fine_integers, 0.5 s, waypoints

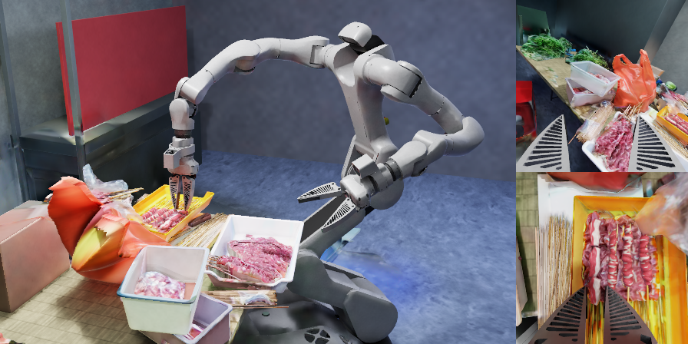R 609 -69 105, 9 11 -99, 75 -66 -1, 30. L 354 434 248, 93 -1 -37, 11 -95 30, 116. Camera 970 1686 874, -32 -88 -34, -94 34 0
60942,-6870,10456,-28034,-12592,-1931,2986,35410,43397,24752,24284,3903,16402,11634

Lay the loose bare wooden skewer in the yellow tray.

60156,-6363,12989,-27580,-12127,-3605,3010,35416,43410,24771,24291,3902,16419,11632
